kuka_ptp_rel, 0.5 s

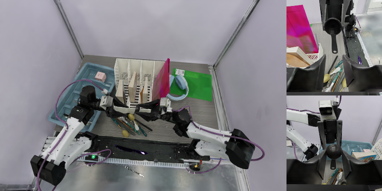R joints 57 62 26 58 -25 6, 131 31 320, 10 93 34, 99 -13 6, 37. L joints -16 42 37 -13 75 22, 135 99 279, -4 -100 -7, -100 4 -8, 40. Camera -185 -2 978, 51 2 -86, 7 -100 2

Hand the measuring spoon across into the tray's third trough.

R: PTP_REL {A1 0.02, A2 -0.09, A3 -0.08, A4 0.10, A5 -0.09, A6 0.20}
R: GRIP(27.4)
L: PTP_REL {A1 -0.01, A2 0.00, A3 0.00, A4 0.00, A5 0.00, A6 0.15}
L: GRIP(39.9)
